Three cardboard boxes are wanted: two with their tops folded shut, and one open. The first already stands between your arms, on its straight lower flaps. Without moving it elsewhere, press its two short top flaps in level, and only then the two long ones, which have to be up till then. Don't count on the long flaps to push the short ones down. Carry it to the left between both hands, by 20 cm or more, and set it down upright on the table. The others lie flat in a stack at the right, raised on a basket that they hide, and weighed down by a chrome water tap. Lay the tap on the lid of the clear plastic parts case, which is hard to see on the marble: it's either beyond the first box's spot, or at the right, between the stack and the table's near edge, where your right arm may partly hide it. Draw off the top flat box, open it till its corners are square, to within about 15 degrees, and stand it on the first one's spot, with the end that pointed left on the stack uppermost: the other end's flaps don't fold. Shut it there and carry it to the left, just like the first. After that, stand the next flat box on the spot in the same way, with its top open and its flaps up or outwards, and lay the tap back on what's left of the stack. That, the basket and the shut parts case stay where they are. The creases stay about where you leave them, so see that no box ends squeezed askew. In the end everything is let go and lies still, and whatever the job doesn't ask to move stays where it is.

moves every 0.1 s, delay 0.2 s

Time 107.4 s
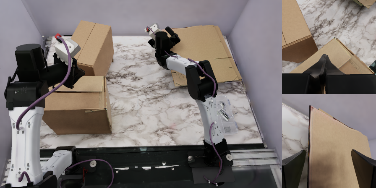C560 R547706458521520596568427500089 L454649358554543572580500440000

R506474503513505505500
R506474502513506505500
R507473502514506505500
R509474500513508505500
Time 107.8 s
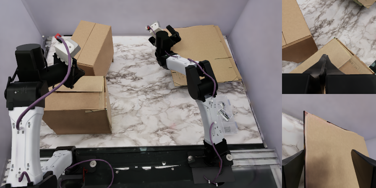C560 R547702459523513596570429493089 L454649358554543572580500440000

R511474499513509505500
R512476497512510505500
R513477496512510505500
R512480496511509505500
